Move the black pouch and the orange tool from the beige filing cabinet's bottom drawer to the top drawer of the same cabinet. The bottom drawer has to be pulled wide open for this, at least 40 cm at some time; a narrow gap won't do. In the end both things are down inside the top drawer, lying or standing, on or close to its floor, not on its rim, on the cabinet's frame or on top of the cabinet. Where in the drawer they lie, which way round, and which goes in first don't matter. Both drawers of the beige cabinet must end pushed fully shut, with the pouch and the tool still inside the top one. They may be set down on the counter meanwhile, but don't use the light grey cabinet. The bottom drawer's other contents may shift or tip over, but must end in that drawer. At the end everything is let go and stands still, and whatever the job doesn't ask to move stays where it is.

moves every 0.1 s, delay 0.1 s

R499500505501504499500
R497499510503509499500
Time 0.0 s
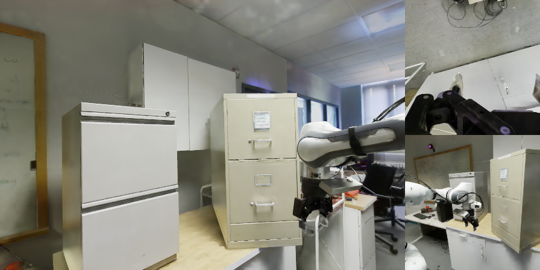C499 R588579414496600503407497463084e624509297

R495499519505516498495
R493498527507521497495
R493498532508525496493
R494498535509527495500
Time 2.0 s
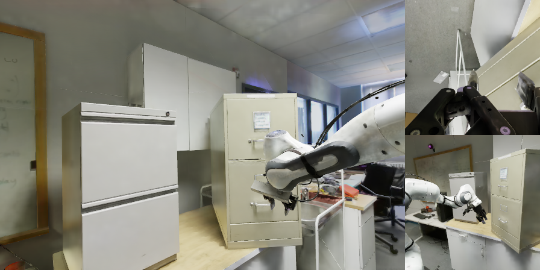C499 R576577455519588543434479572050e608505316

R492494540515524507493
R491494540515524507500
R491495540516523508494
R490495540516523508500
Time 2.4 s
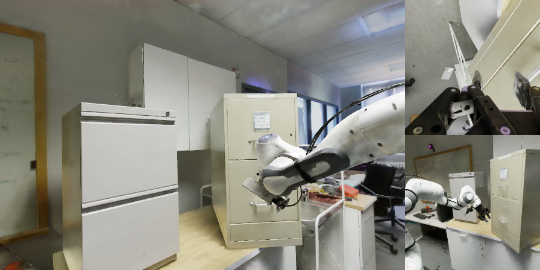C499 R574576463523584549451466580042e606505321

R491495541516522509494
R491495539515520509500
R492495532512515508500
R493496529511513507500
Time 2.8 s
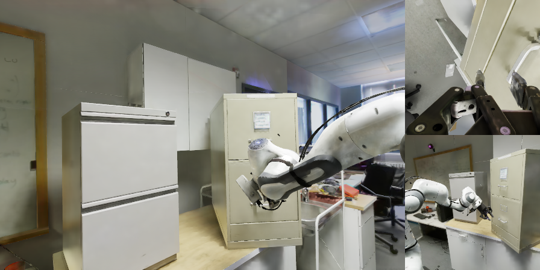C499 R571576472528578556474450582036e604506329

R494495526510511506500
R495495524510510506500
R495496522508509505500
R496496519507507504500
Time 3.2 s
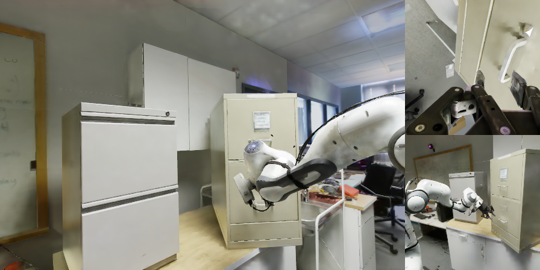C499 R570575477530574560485442580036e603507333

R496496518506506504495
R496496517506506504495
R496496517507506504500
R496496516506505503500
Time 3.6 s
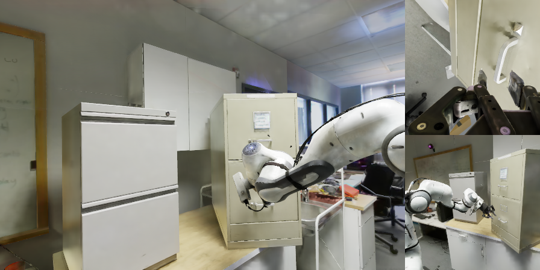C499 R569575480531573561491438578031e603507335

R496497513504503502500
R497497511503502501500
R497497509
R498497508
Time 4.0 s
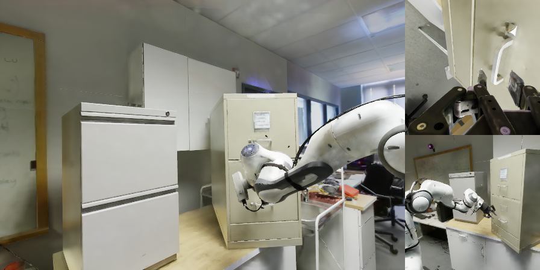C499 R569575481532572562494436577031e603508336

R498497508
R499498507
R500499505
R500500503
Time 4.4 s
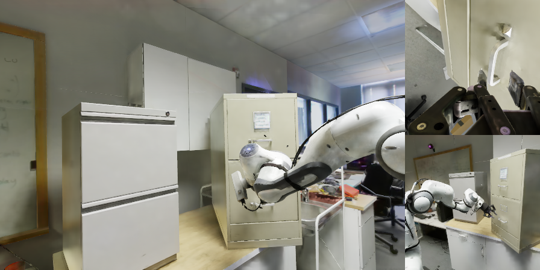C499 R568574483532571563495435575031e602508338

R500500500
hold
hold
R501499498
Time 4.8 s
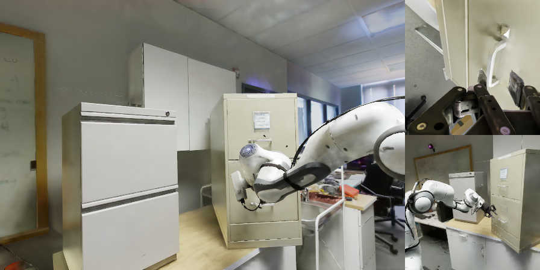C499 R568574484532570563495434575031e602508339

R501499498
R502499498
R502499498
R502499498
R501499498
R506507505
R511516512
R514522518
R514527522
R509526523
R505522523
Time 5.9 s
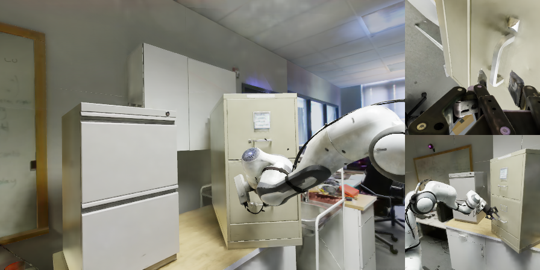C499 R574580487534570562495435576031e603509342

R503519522501498502500
R502518522501498502500
R500513517501498502500
R497509513501498502500
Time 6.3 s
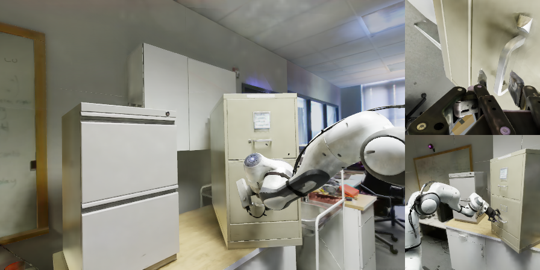C499 R576585491534571562495436576031e603511346

R495504510501498502470
R495502508501498502470
R495502507501498502473
R495503506501498502482
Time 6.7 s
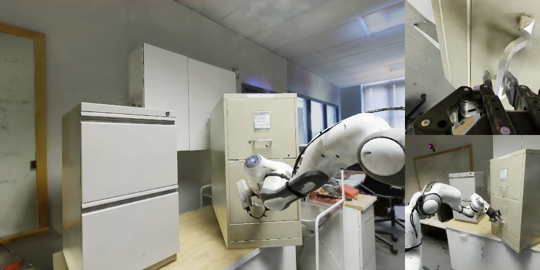C499 R576585493534570563495435576012e603511347

R496505504500499502489
R496505504500499502489
R496505504500499502489
R496505504
R496505504
R496505504
R496505504
R496505494
R497505483
R498505472
R499505461
R500505446
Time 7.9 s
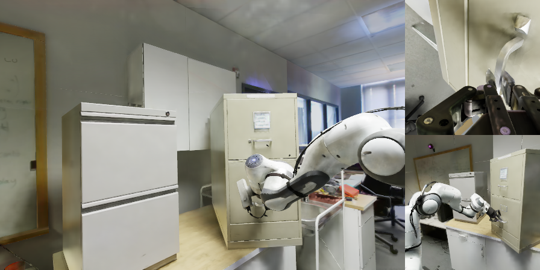C499 R576585492533570563495434575012e603511346

R500505433
R501505431
R501505426
R501505423
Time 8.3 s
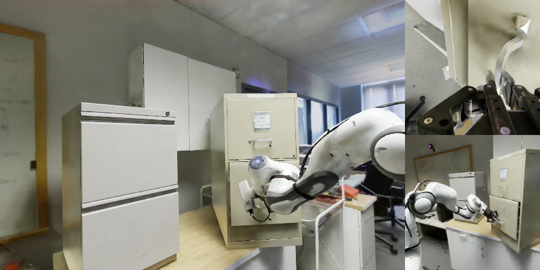C499 R577585484532570564495434575012e604508339

R501505422
R501505420
R502505419
R502505420
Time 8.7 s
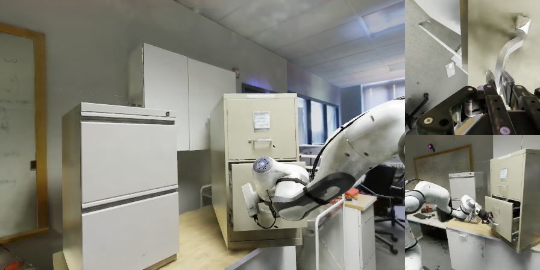C499 R577585470533569564494434575012e605506326

R502505420
R502505420
R501505422
R501505422e508513421
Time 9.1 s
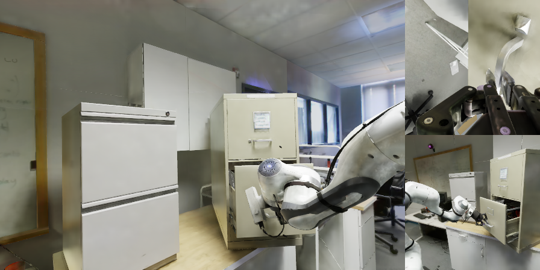C499 R578585455533569564494434575012e606505312

R502505422e509517420
R502505423
R502505423
R502505423
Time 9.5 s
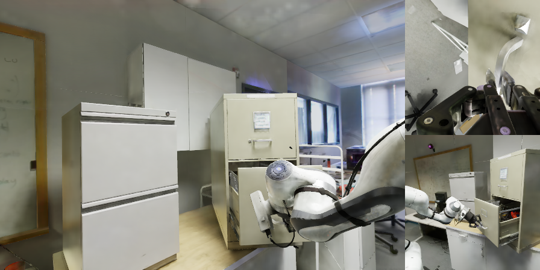C499 R579584440532570564495434575012e608508296

R502505424
R502505424e526538426
R502505425e531543428
R502505427
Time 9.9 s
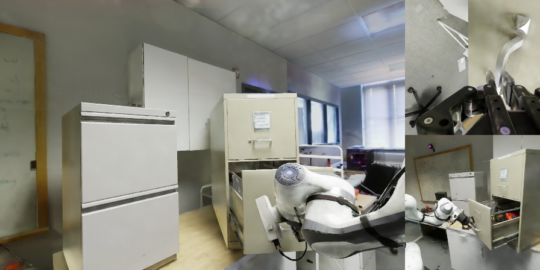C499 R580584425533570564495434575012e613514281

R501505427
R501505428
R501505430
R501506431
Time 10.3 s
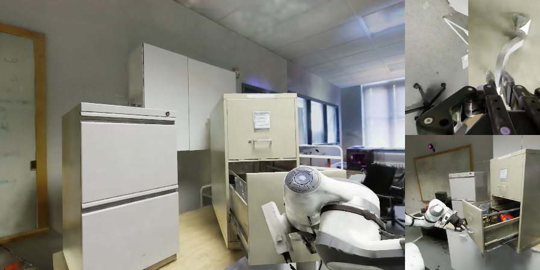C499 R581584408534570563495434575012e623525266

R501506433
R501506442
R500506448499498503490
R500506455499498503490
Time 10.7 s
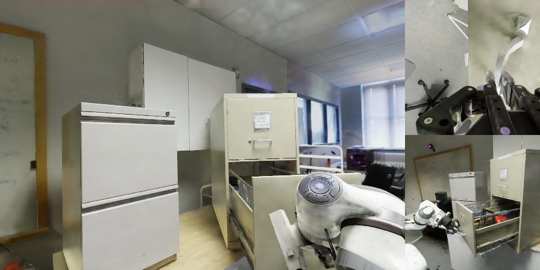C499 R582584395534569564495433574012e633535258

R500506460498498503490
R499506467498499503490
R499506471497499502490
R499506474497499502490
